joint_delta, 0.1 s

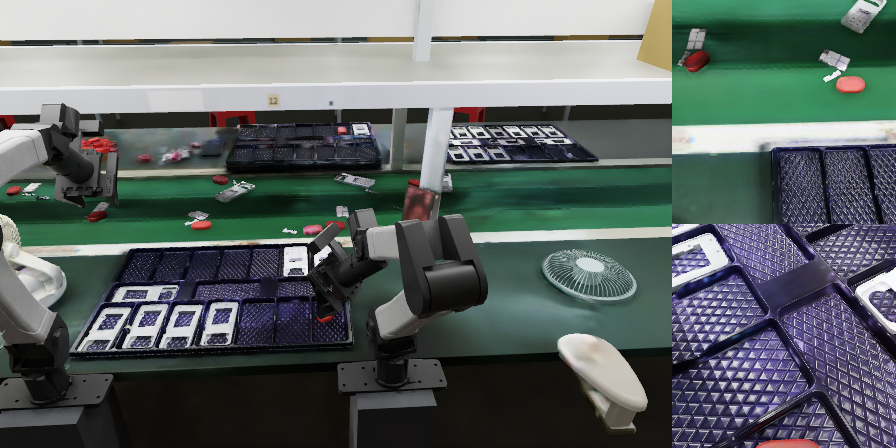R joints 12 51 20 -25 -33 -37, 178 -202 30, 36 63 -69, 86 -51 -1, 62. L joints -1 72 71 -41 1 0, 338 302 217, 74 -3 -67, -3 -100 1, 73. Camera -635 -169 677, 88 -5 -48, -6 -100 0

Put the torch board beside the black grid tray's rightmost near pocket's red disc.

R496481575427508515501
